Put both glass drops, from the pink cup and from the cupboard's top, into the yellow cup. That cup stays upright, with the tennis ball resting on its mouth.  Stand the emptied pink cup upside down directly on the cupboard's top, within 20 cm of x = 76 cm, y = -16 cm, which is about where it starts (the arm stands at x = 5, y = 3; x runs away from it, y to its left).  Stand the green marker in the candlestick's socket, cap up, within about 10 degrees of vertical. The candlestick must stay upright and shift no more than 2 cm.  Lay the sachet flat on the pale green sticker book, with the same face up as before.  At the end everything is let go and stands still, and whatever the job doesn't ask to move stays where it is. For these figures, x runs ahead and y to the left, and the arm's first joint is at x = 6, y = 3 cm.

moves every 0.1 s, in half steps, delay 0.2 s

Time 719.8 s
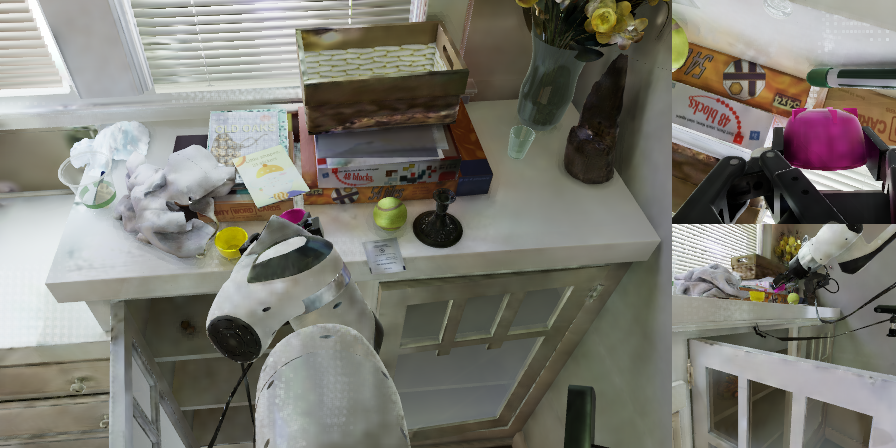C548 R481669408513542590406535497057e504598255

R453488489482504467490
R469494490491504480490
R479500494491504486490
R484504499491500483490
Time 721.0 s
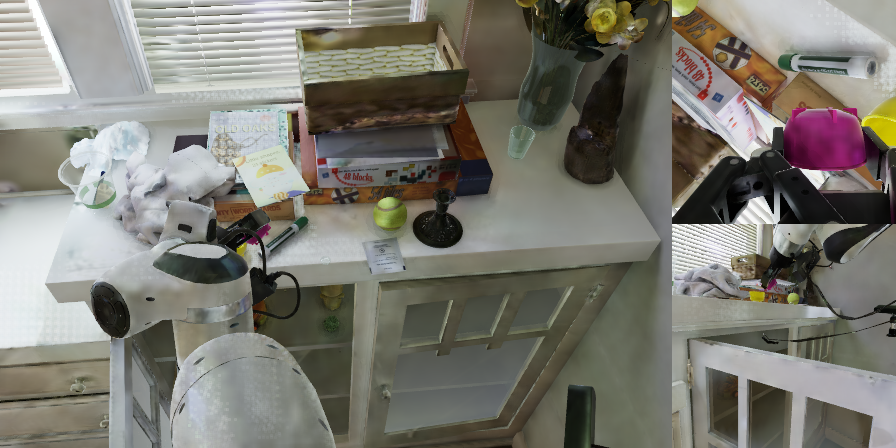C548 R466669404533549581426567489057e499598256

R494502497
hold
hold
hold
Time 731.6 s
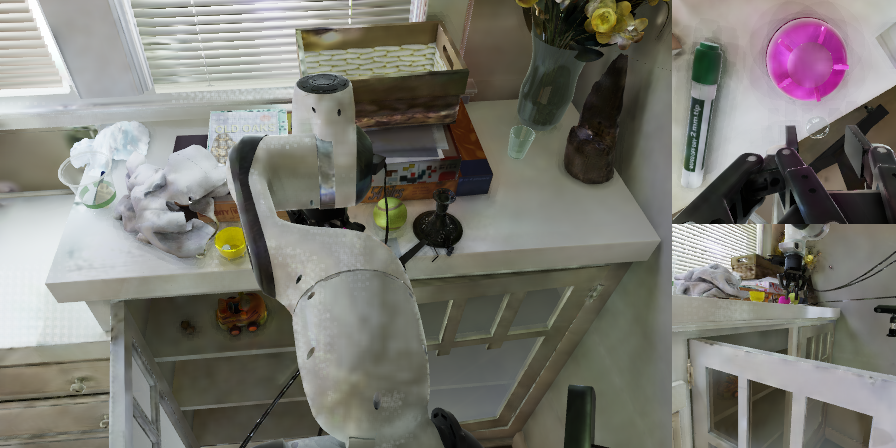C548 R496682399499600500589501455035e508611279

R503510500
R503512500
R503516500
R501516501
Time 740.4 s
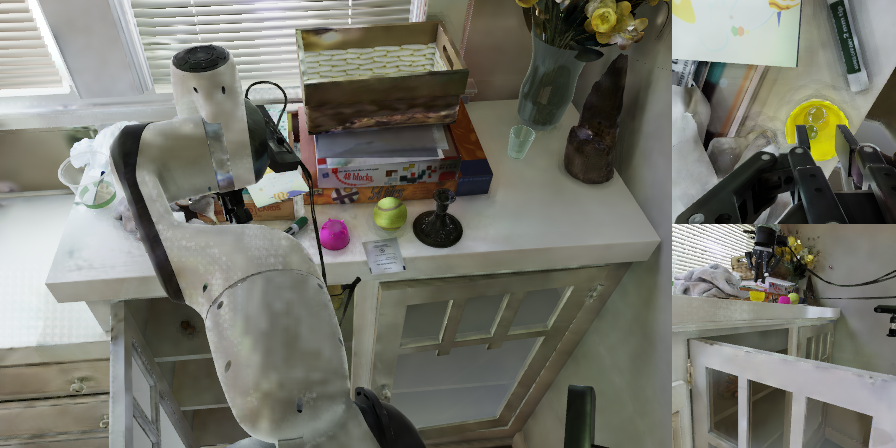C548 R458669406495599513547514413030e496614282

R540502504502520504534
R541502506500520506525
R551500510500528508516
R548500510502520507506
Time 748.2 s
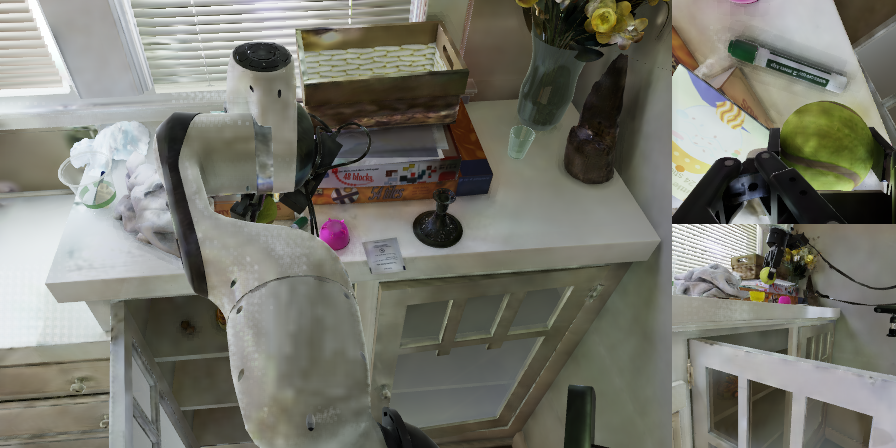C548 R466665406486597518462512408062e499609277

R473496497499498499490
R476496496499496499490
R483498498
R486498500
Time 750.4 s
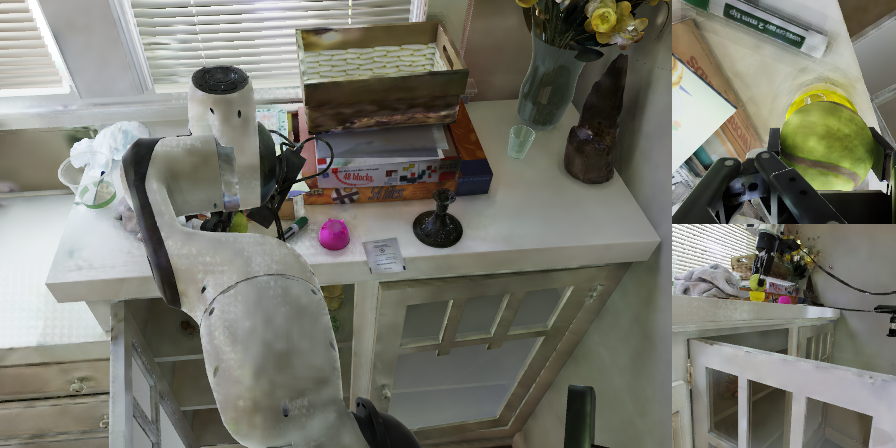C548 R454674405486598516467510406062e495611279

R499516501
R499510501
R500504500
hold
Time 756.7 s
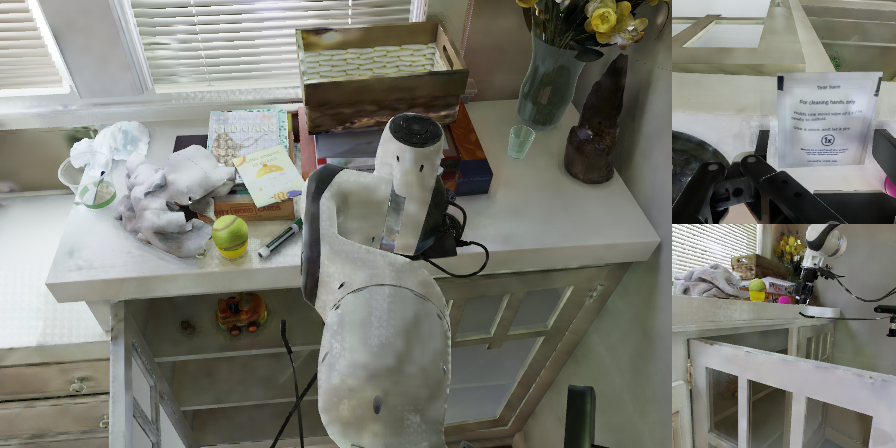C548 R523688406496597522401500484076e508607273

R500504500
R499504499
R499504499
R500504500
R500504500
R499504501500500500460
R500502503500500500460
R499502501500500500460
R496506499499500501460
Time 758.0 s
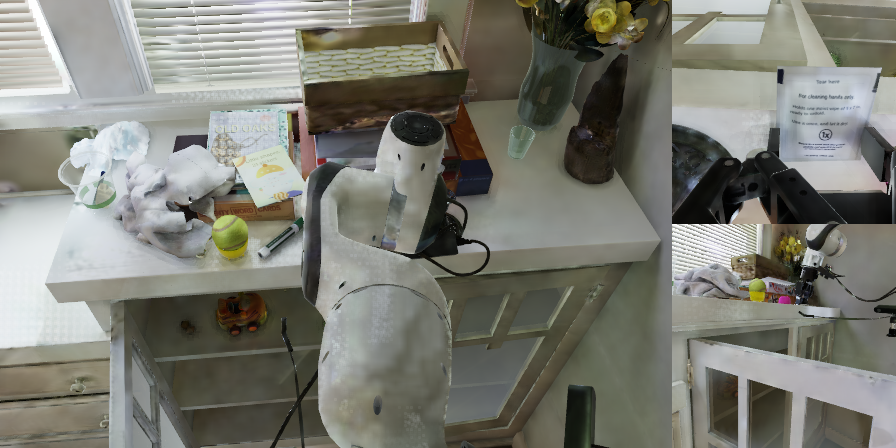C548 R523687406496597523401500484062e508607273

R469424507507492501490
R445412512509492503490
R423422521509494503490
R423432523509494503490
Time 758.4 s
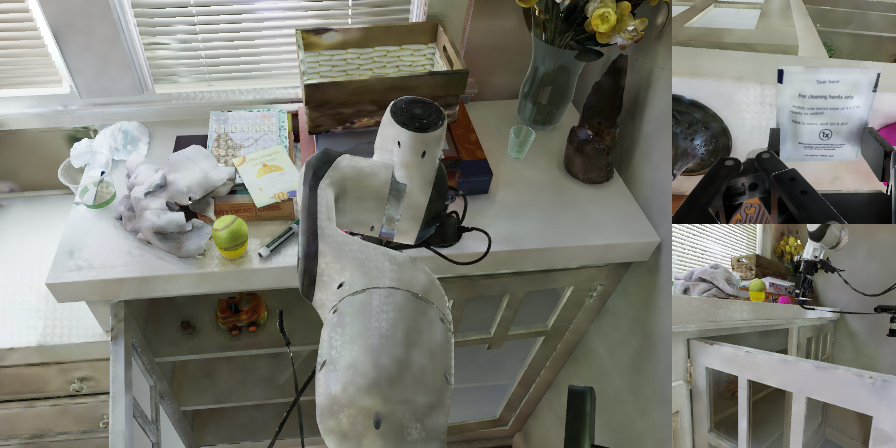C548 R519677407494596527402499480062e508605271

R431446523507494501490
R441456524506496500490
R448466526506496500490
R447472533506496500490
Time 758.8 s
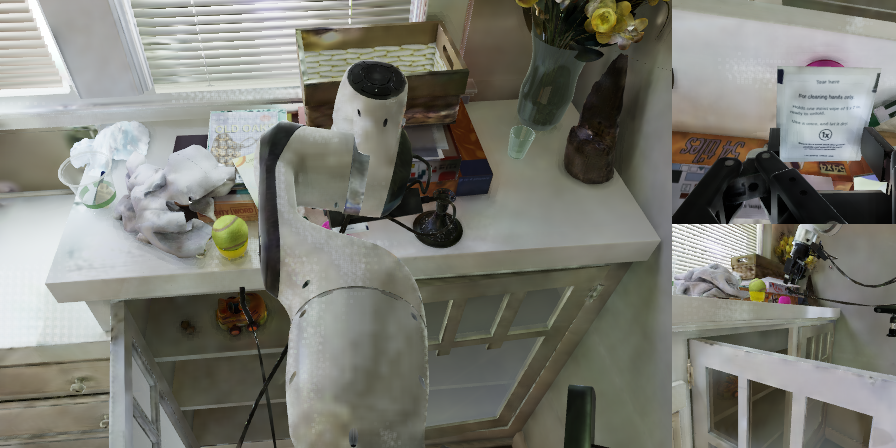C548 R503665412490594532403499475062e505605271

R444474536506494503490
R445480538506494503490
R445488541507496501490
R446490543506496500490
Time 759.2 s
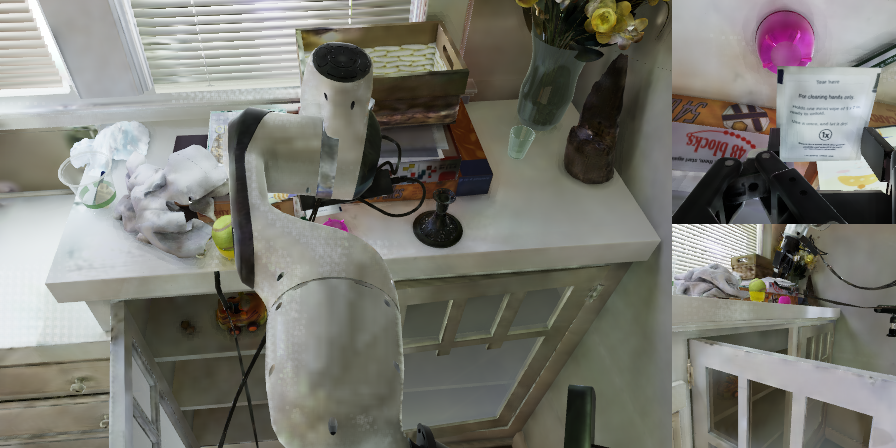C548 R491661419488593535404499471062e502608276

R446494545506496500490
R449496548506496500490
R455496542507496501490
R460496537506496500490
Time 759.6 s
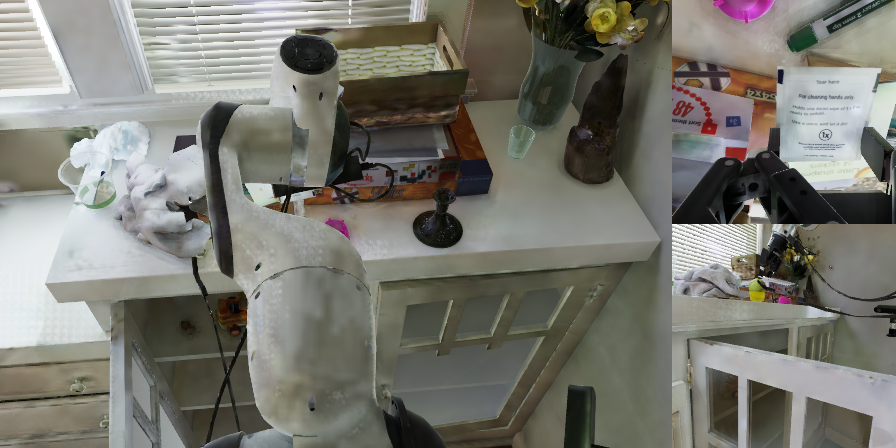C548 R479660428485591539406499467062e499615283

R473494529
R482502525503498500490
R491508519
R496510516504500501490
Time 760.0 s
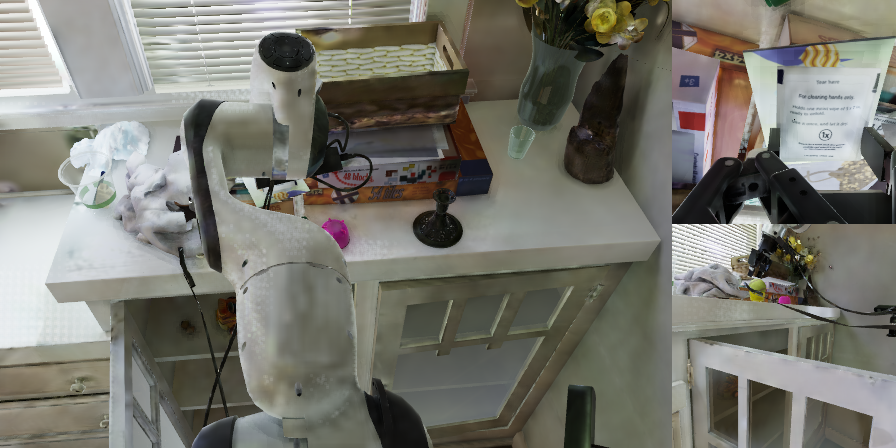C548 R471661435484590541407500464062e497622290

R496504513
R496502510
R496504507501498499490
R496502510
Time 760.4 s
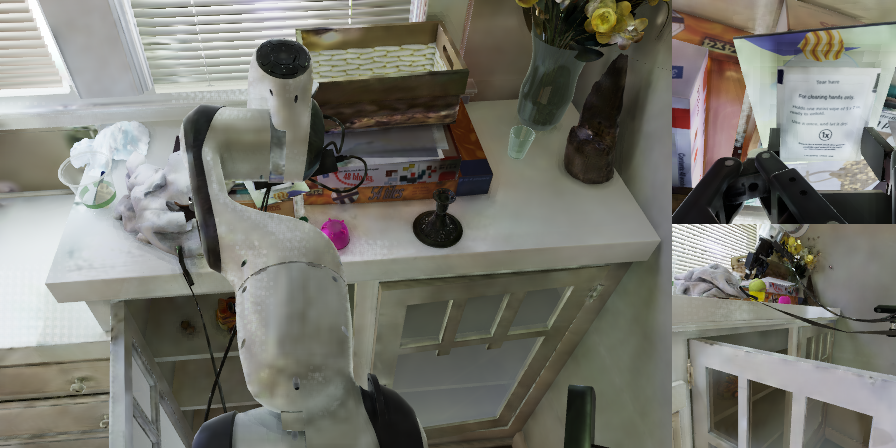C548 R469664438483589543407500464062e496625292

R496502510503498500490
R499500507
R502496504
R503492500
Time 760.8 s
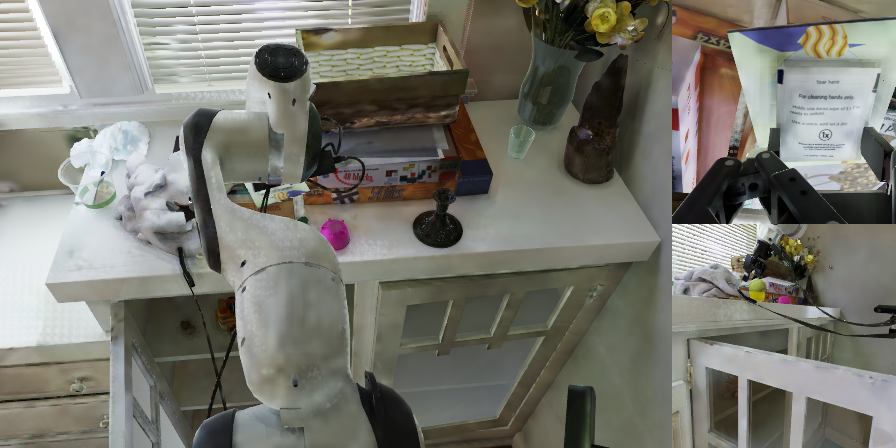C548 R468666440483589543407500463062e495626293

R503492500
R501494499
R501494499
R501494499
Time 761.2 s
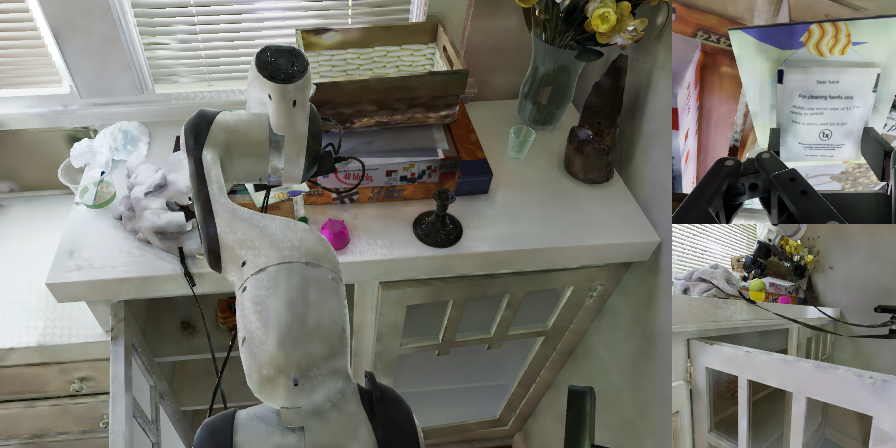C548 R468666440483588543407500463062e495627294

R501496499
hold
hold
hold
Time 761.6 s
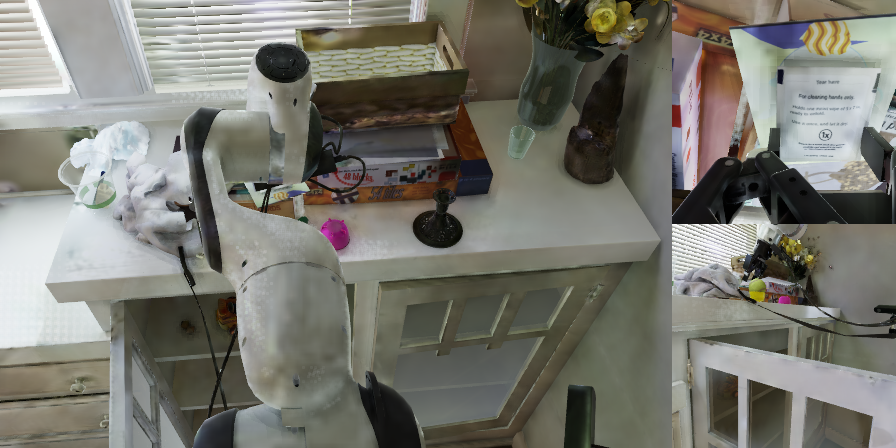C548 R469666440483588544407500463062e496626293

R500500500500500500514
R500500500500500500510
R500500500500500500510
R500500500500500500505
R503492491496508504500
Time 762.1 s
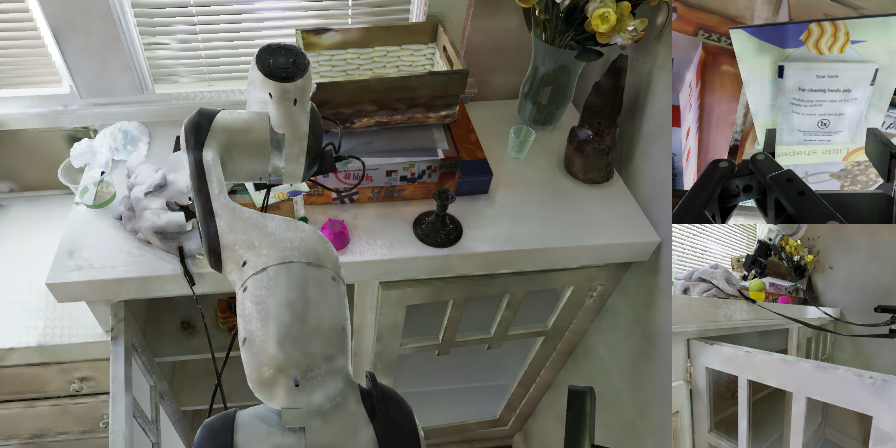C548 R469666440483588544407500463070e496626293

R504484481489514509500
R506480470482522513500
R509482467479526516500
R513496466481528518500
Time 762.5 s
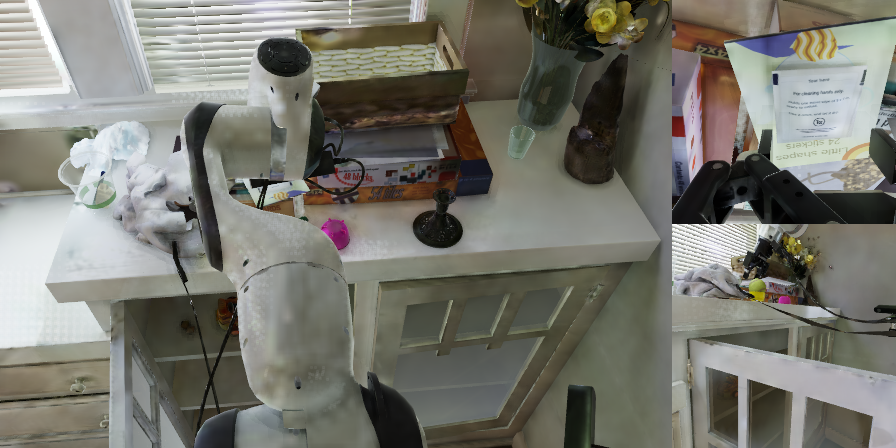C548 R469664437482590540405494470072e496626293

R516506466479528519500
R519512460478528518500
R519512460478528518500
R519514460481530518500
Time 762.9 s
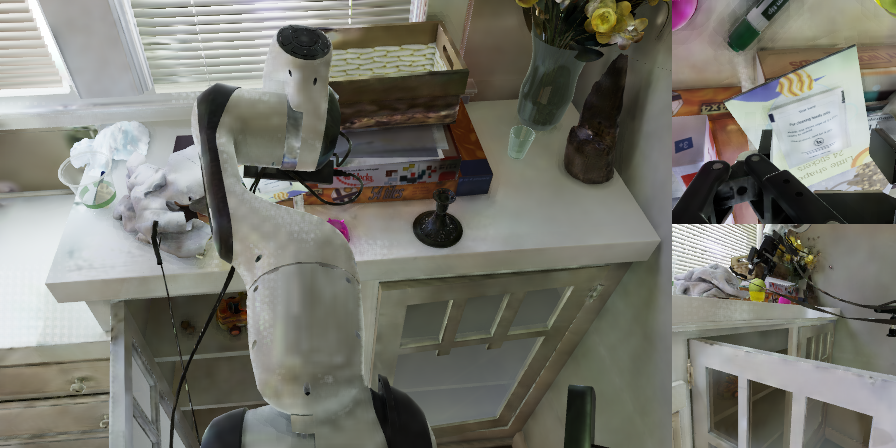C548 R472663430478593530403479492072e498624292

R519514460481530518500
R519514460479528519500
R517514461479528519500
R522514463478528518500
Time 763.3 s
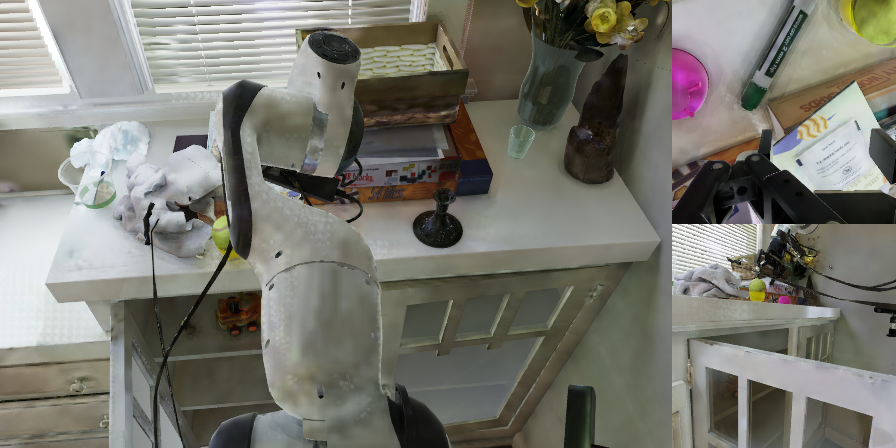C548 R476666421472593522407468517072e501619288

R519512463481526515500
R509506476488516510500
R507508481492514509500
R507508484490516510500
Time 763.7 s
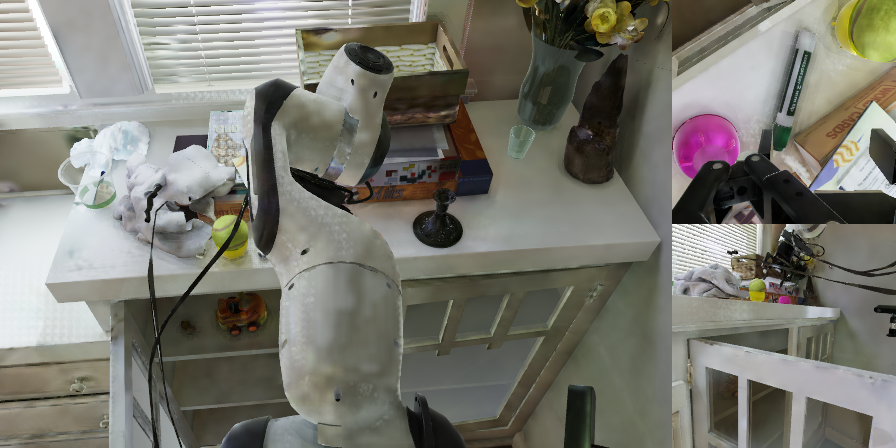C548 R481668414465592514416462539072e504616285

R511508483490514510500
R508504486493512507500
R502504489495508506500
R498508493495508506500
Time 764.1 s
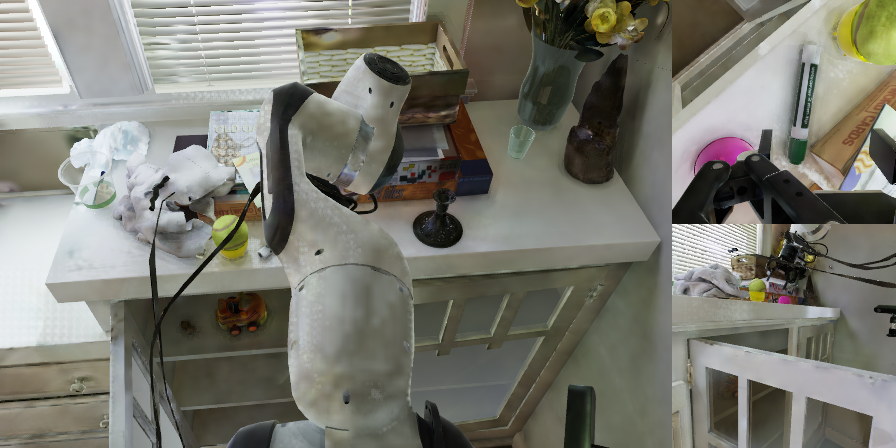C548 R482670411460591512423460550072e505614283

R497512497493512507500
R497514497492512509500
R496512499493510507500
R499506501496506504500
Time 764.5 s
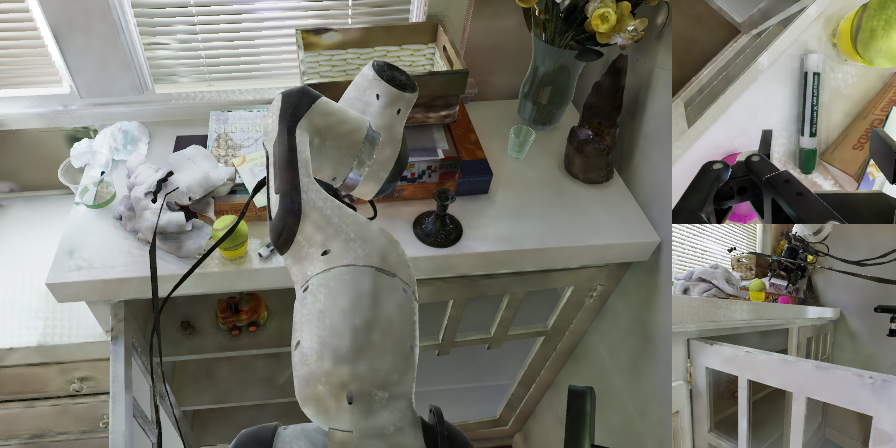C548 R482671409457590510428460557072e505613282

hold
hold
hold
hold
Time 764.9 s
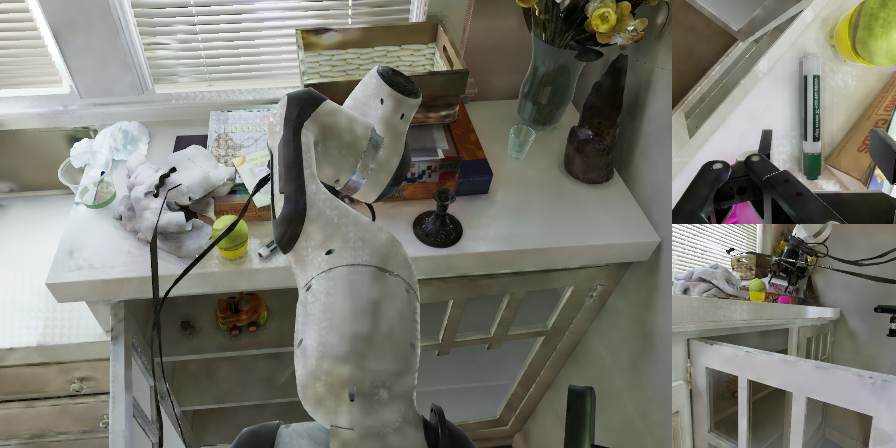C548 R482672409456589509431460560072e506614282

hold
hold
hold
hold
hold
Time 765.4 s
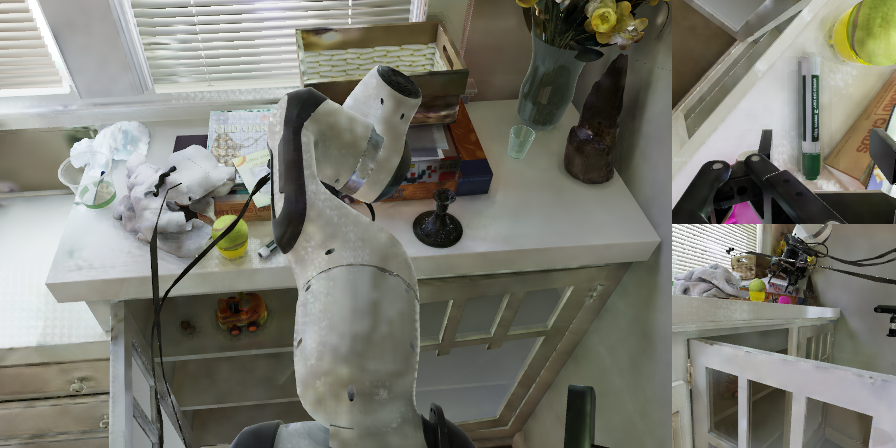C548 R482672409455589509432459560072e506614283

R493514502500500500460
R486526503500500500460
R482538505500500500460
R485534505501500499466
R489524503501498499476
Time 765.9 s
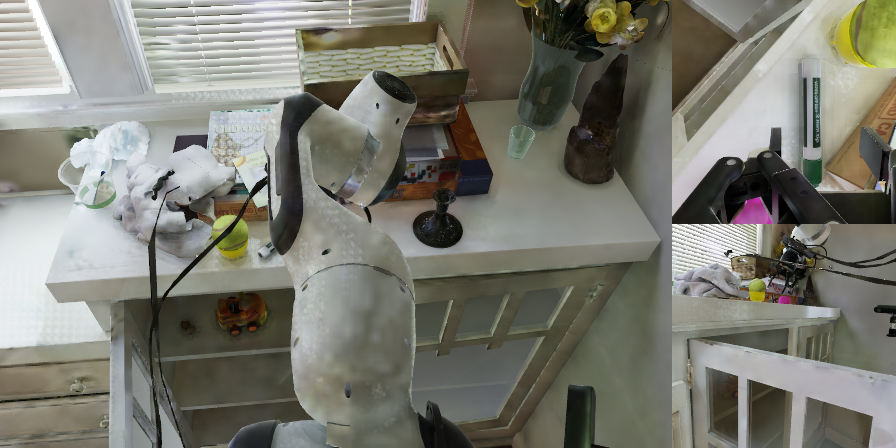C548 R480676409455589509431460561055e505614283

R490518502500500500485
R494514500500500500495
R496512502
R493512502
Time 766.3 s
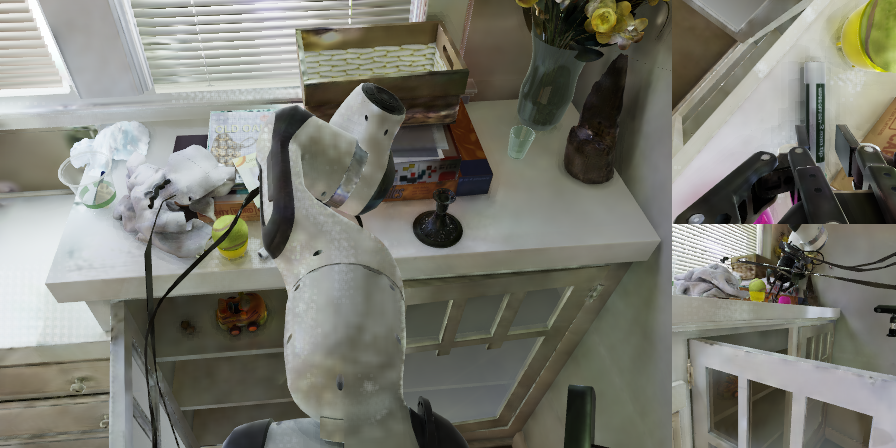C548 R478681410456589509431460561026e504615284

R492512500
R493514502
R493514502
R496508502
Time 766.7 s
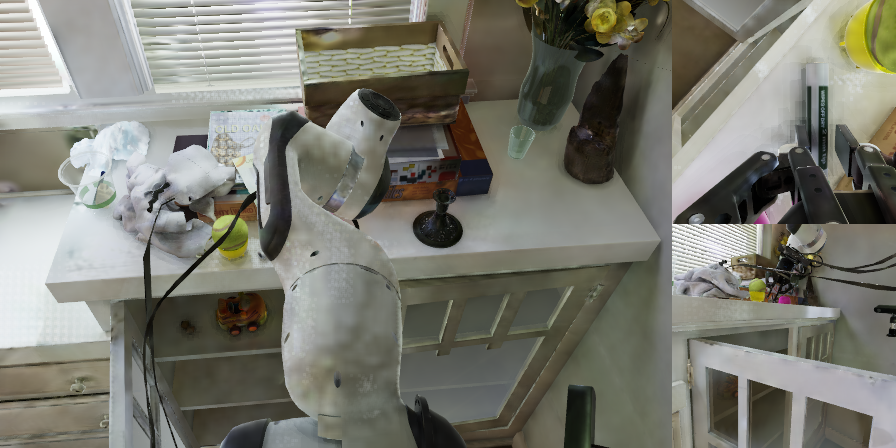C548 R476683410456589509431460560026e503615284

R497504500
hold
hold
hold
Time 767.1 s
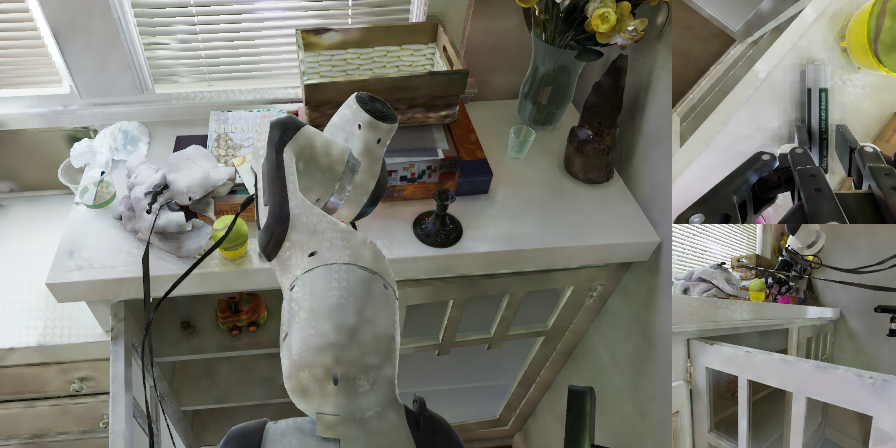C548 R476684410456589509431460560026e503616285

R500504500500500500474
R499506501500500500474
R499504501500500500477
R499502501500500500485
R500502503500500500485
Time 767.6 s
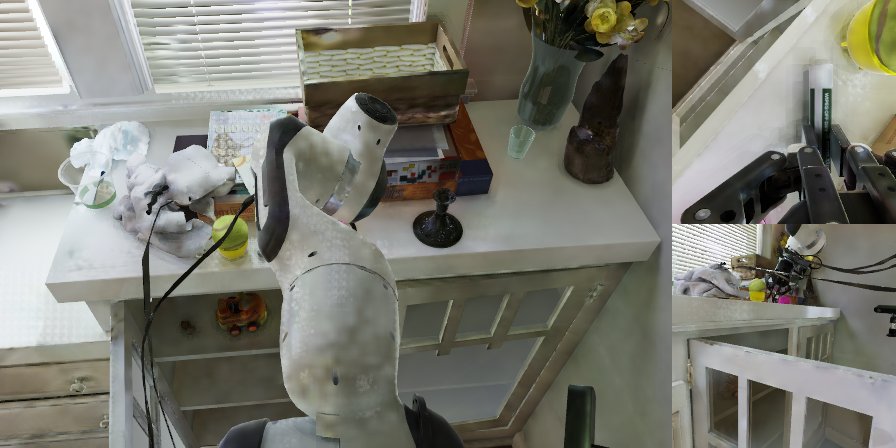C548 R475685410456589509431460560016e503615284

R501502501500500500485
R508484497504502493490
R515466492509506484490
R531446488513510474490
R542440485515510470490
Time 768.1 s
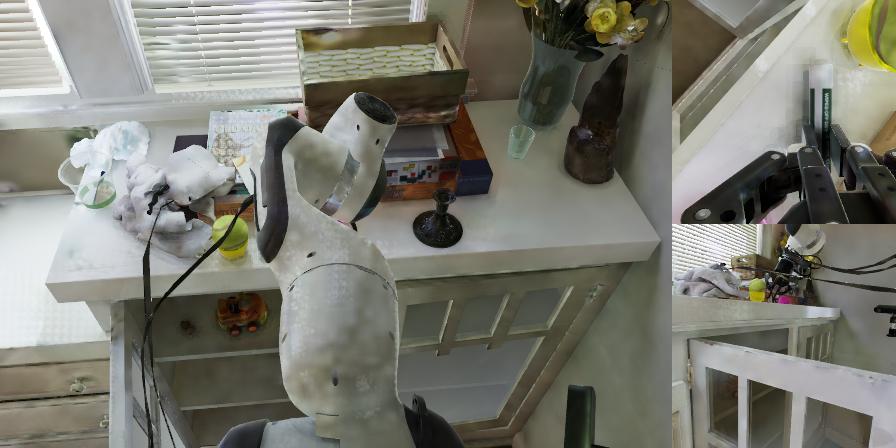C548 R477683411459590511431461560015e503614283

R561458497515510470490
R568470504515512473490
R548482504509508481490
R545478502511508480490
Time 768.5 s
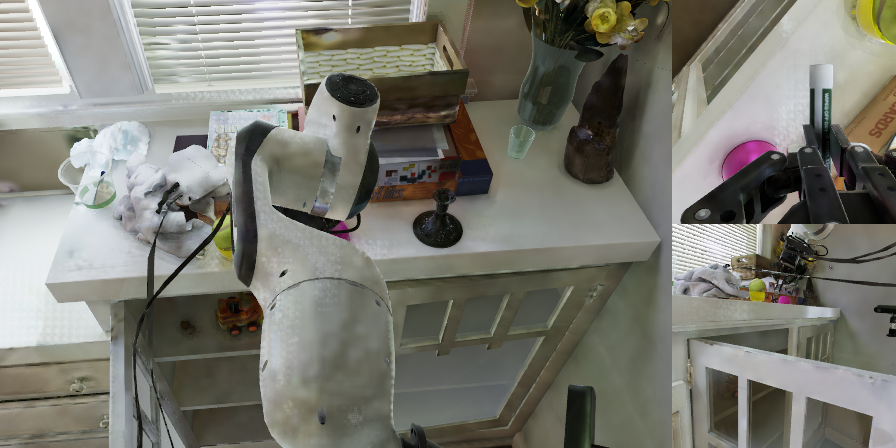C548 R486673410478595523428468561015e501607274

R557472507512508476490
R551478504511508480490
R550478500509508481490
R560474507513510474490
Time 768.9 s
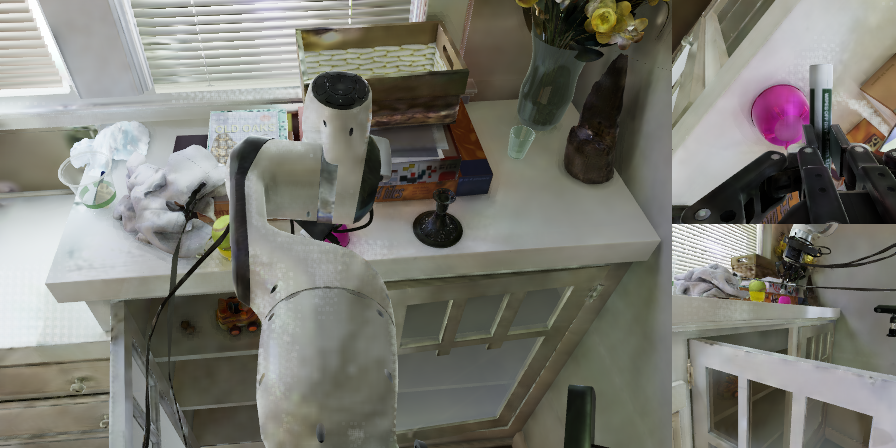C548 R497669412494595532427474563015e501605270

R550476503512508478490
R547476500511508480490
R561472505512508476490
R551476504511508480490
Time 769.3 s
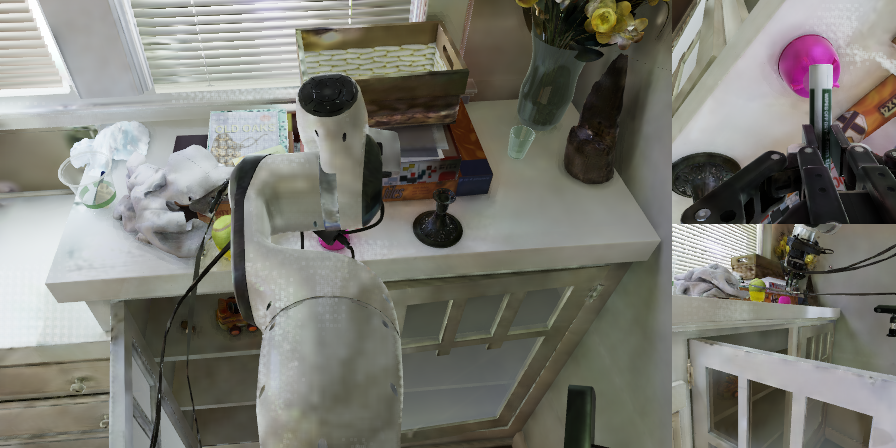C548 R507665413510591539427480565015e502603267

R545478502511508483490
R560470504513510477490
R554474504512508478490
R548476501511508480490
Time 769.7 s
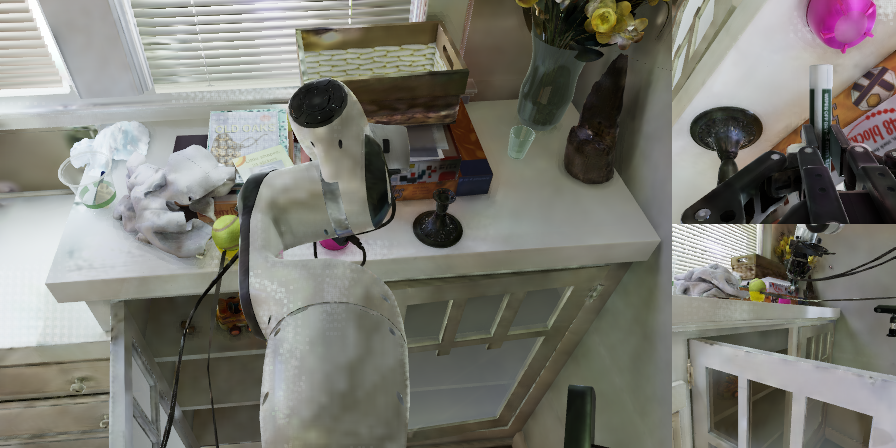C548 R518660414525585545428486567015e502602265

R555472505512510476490
R552474503511508480490
R550476503512506481490
R558470505513508477490
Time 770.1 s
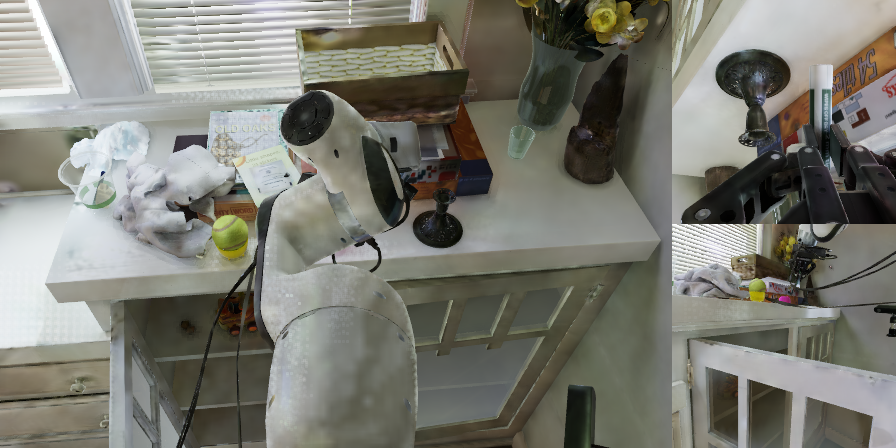C548 R529655416541576550430492571015e503601264

R552474503512508478490
R541480503509508484490
R537478505509506484490
R543478504509506484490
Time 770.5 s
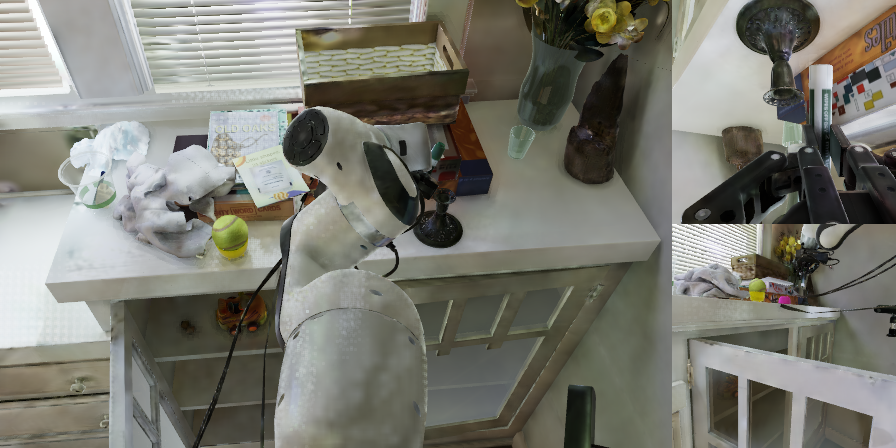C548 R539651417553566553432496573015e503601264

R531484505508506488490
R521488501505504491490
R517492502505504491490
R517498505505504491490
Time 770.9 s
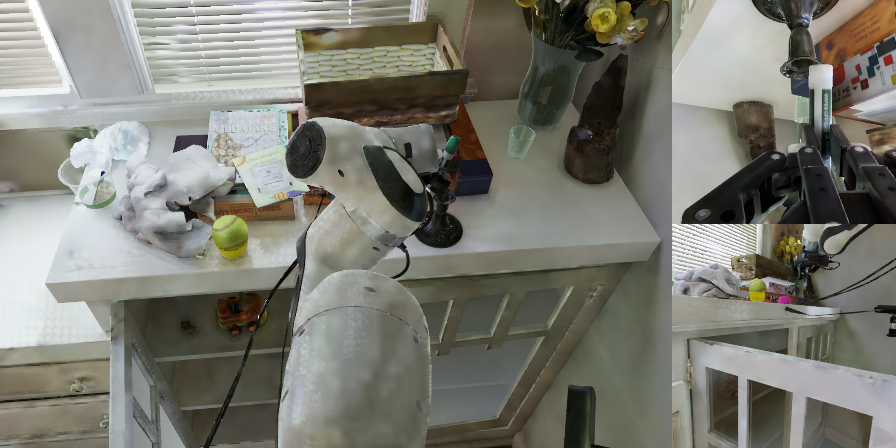C548 R545648418561558555434498575015e503602264

R516504507505504491490
R514502505505504491490
R516498504505504491490
R516500504505504491490
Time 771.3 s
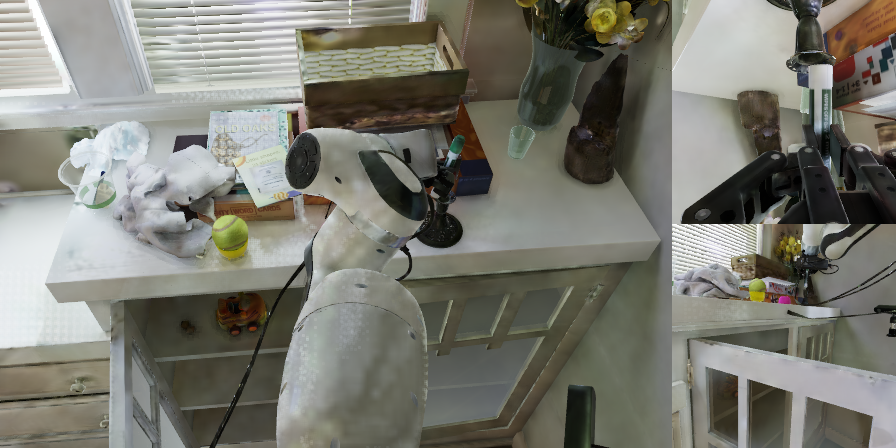C548 R548649419565553555436500577015e503602266

R511500502504502496490
R504496501
R504492498
R503494497
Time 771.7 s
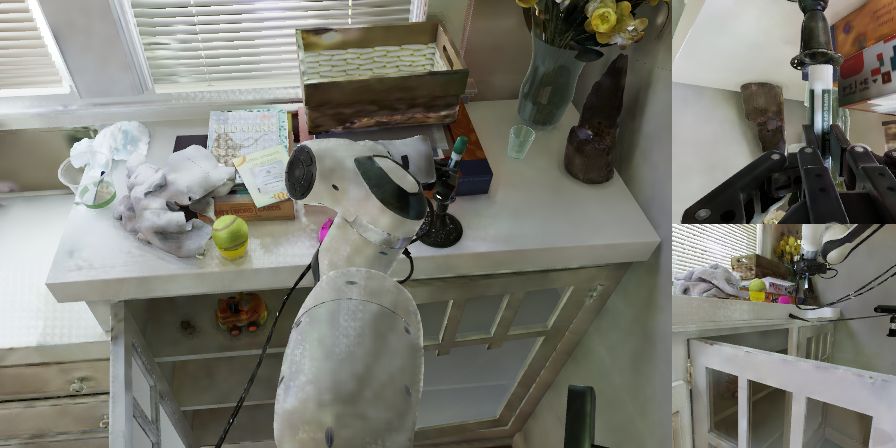C548 R550650420568548555437500577015e502603267

R503494497
R503494497
hold
hold
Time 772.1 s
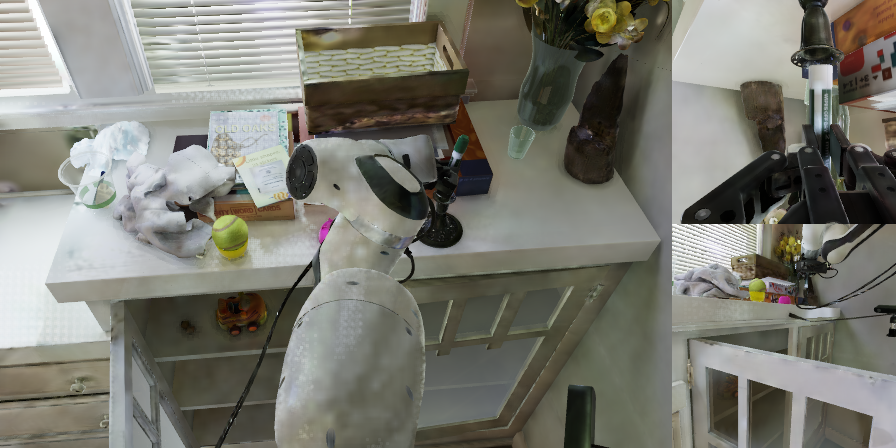C548 R550649420568548555437500577015e502603267

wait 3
R501506501
R504510504
R504510504
R504508507
R507510507
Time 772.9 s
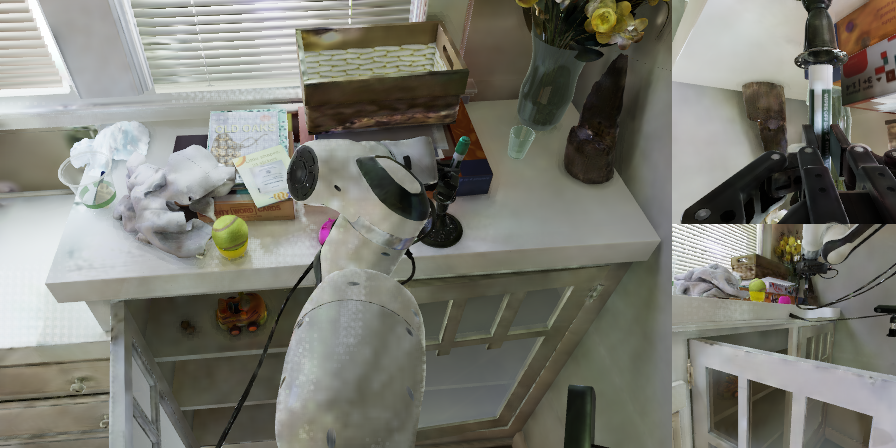C548 R551650419568548555437500578015e502603267

R509510508
R507508510
R506504508501500499490
R504504507503500497490
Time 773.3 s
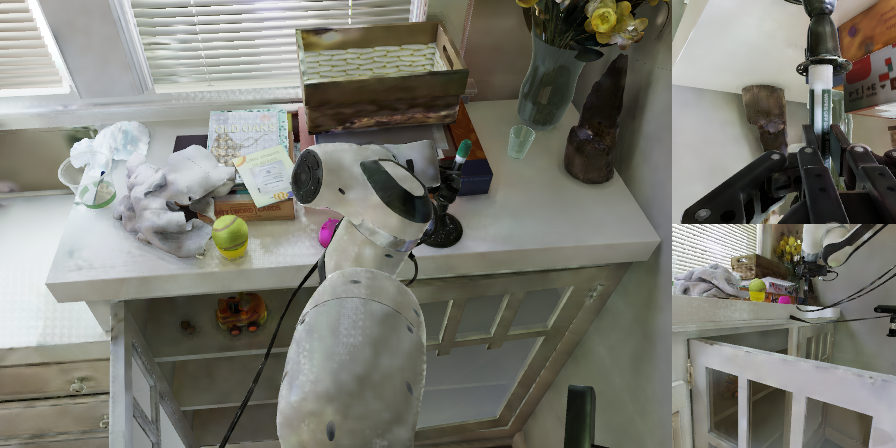C548 R552652420568548555437500578015e502604268

R500506503507500493490
R494508500510500490490
R493508496508500491490
R494508495507500493490
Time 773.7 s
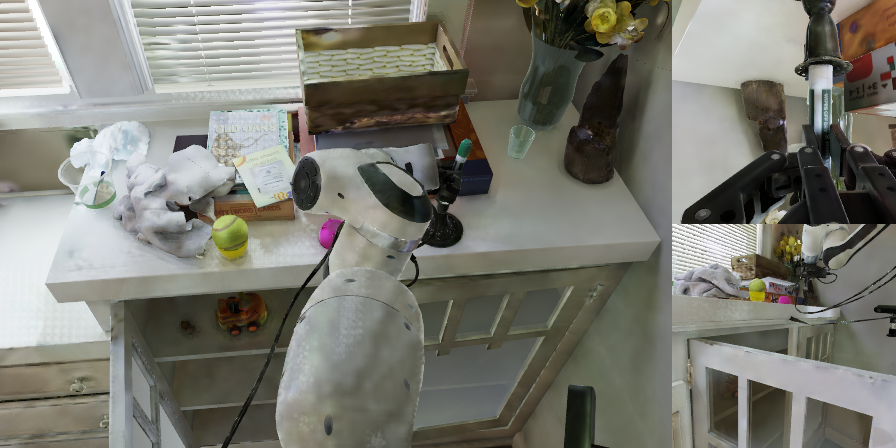C548 R552653421570544556437500578015e502604269

R496504493510500490490
R494510492510500487490
R494508495505500491490
R497506497507500493490
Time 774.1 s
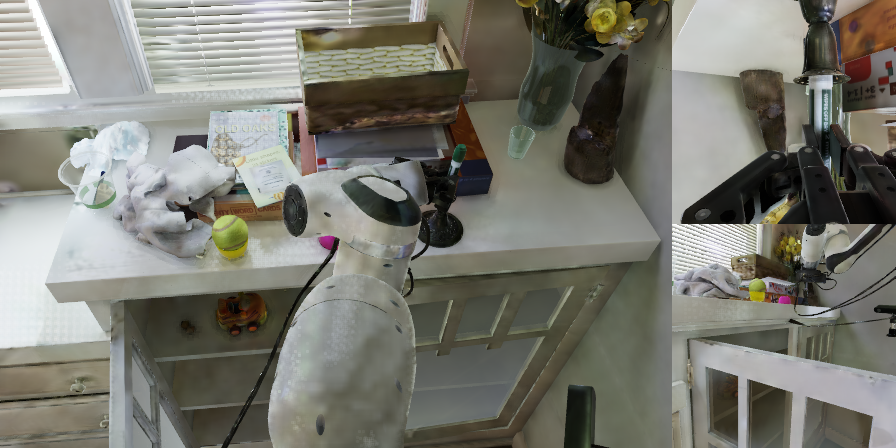C548 R551655420572536559437500578015e501604268

R497506497508500491490
R496514496511500488490
R496514496508500491490
R497512500507500493490
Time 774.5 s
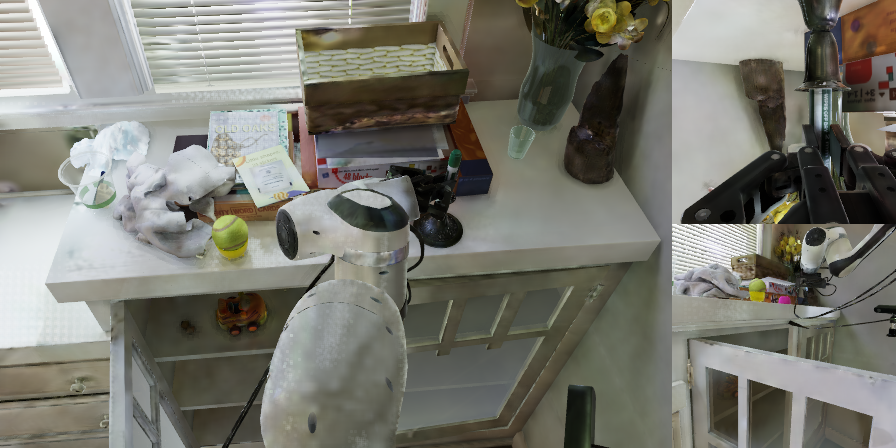C548 R550656419574528561437500577015e500604268

R500512500
R499508501
hold
hold
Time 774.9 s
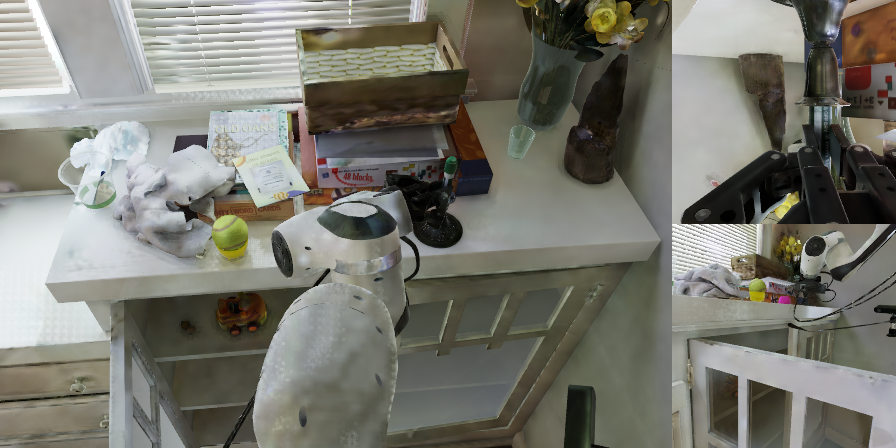C548 R549658418575523562437500577015e499604268

hold
R500502500500500500540
R499500501500500500540
R499500501500500500540
R500498500500500500540
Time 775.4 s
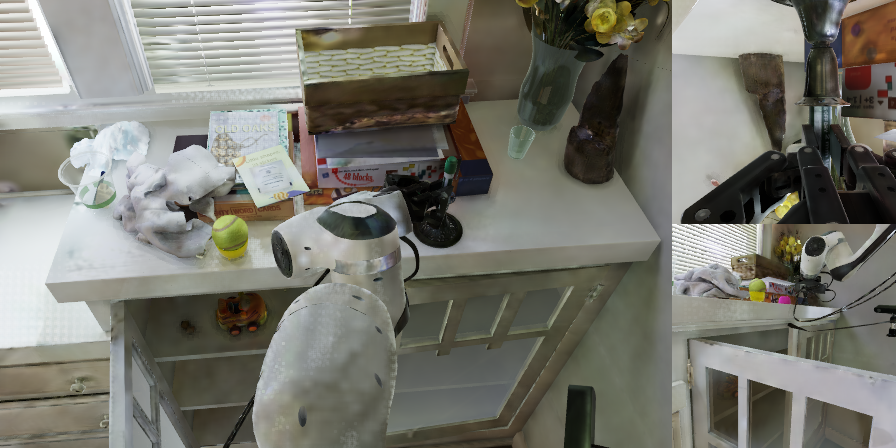C548 R549658418576522562437500577020e498604268

R487492488500500500540
R470486474500500500540
R454470459500500500535
R451460453500500500526
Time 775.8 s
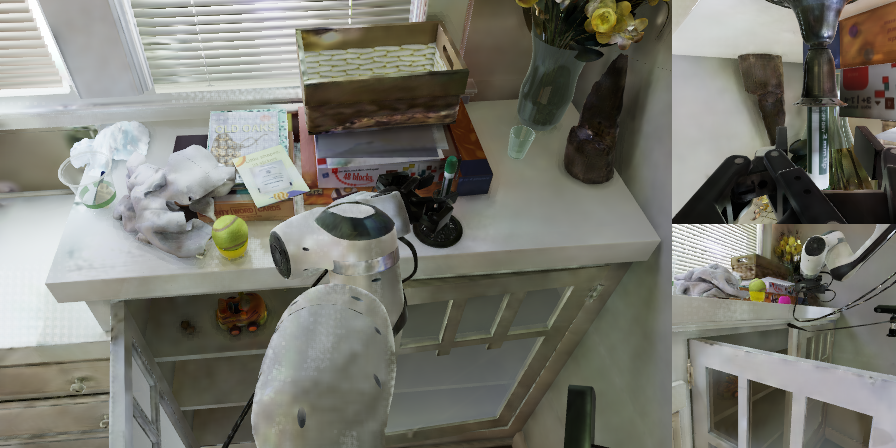C548 R548658418575523562437500577057e499603267

R456454459499500499517
R462458464499500499508
R480478481
R494494492
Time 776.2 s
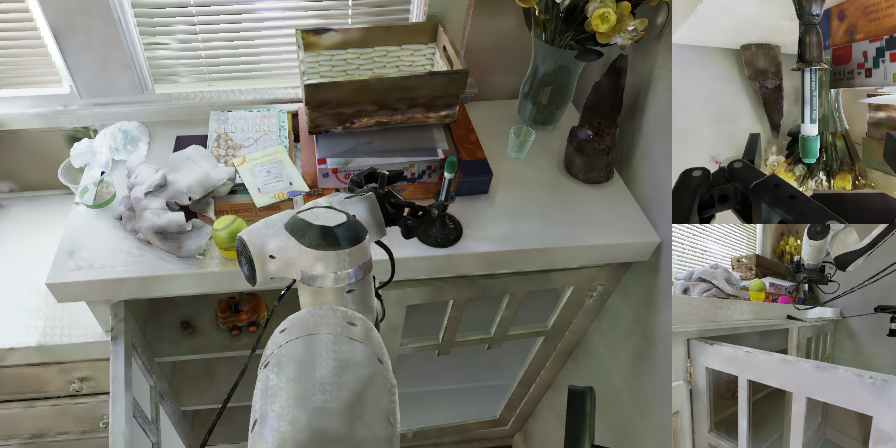C548 R538650410575522562436500577088e501599258

R504504498
hold
hold
hold
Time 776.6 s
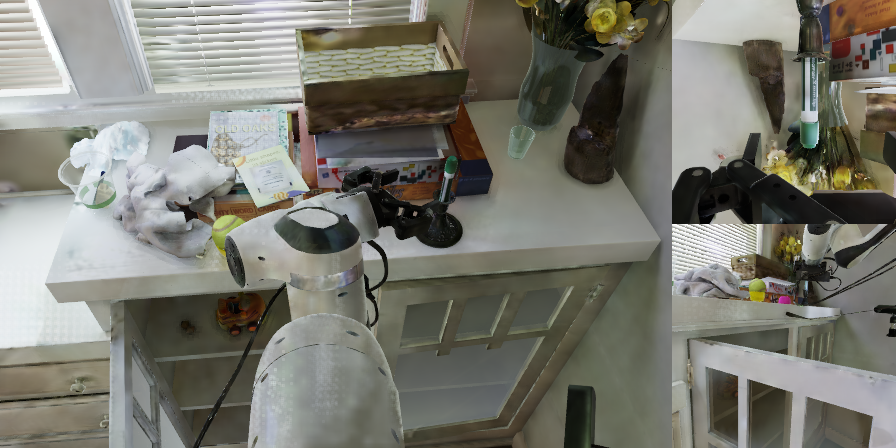C548 R536648408575522562437500577088e502598255

hold
hold
hold
hold
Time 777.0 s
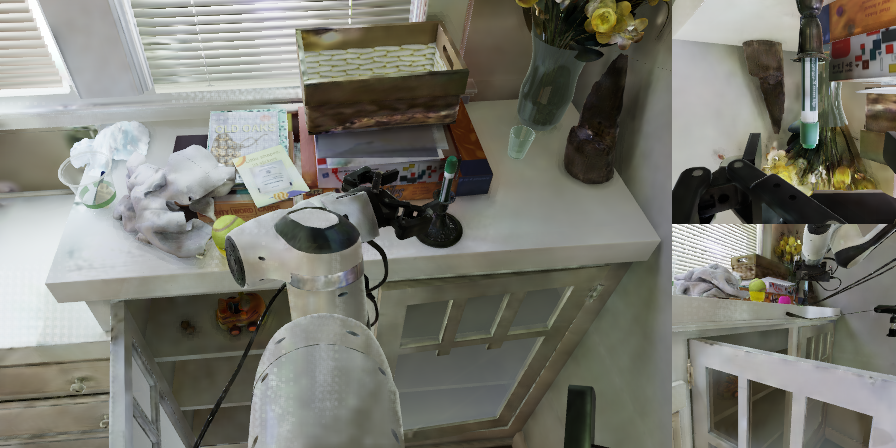C548 R536648408575522562436500577088e502598255

hold
hold
hold
hold
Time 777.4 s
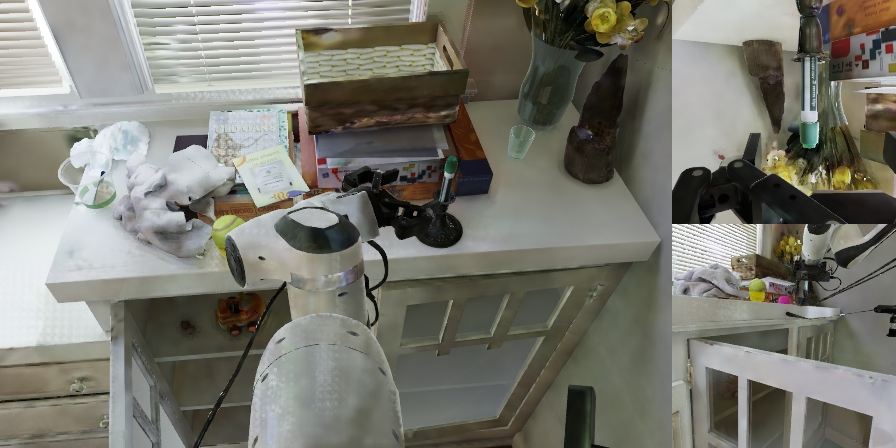C548 R536648408575522562436500577088e502598255

hold
hold
